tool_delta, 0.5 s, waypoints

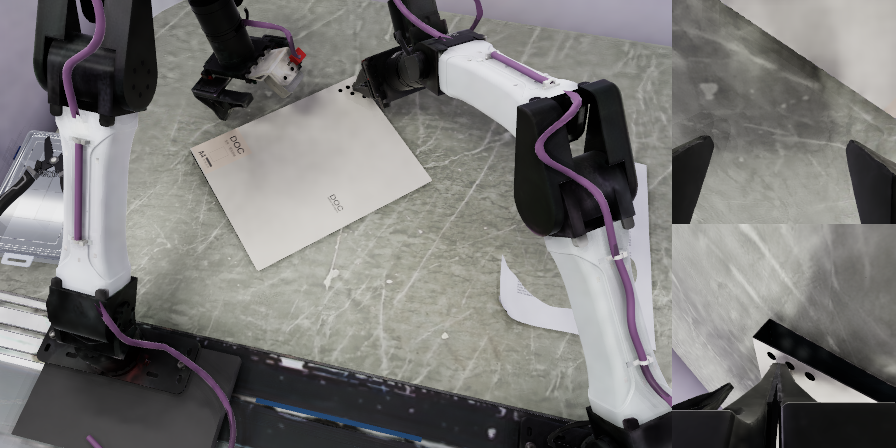R 46 680 627, -27 76 59, 33 64 -69, 0. L -158 685 607, 22 97 -10, -45 1 -89, 90. Camera 712, 0 88 47, 100 0 0

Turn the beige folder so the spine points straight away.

R493500504500498500500 L504504503497502501500
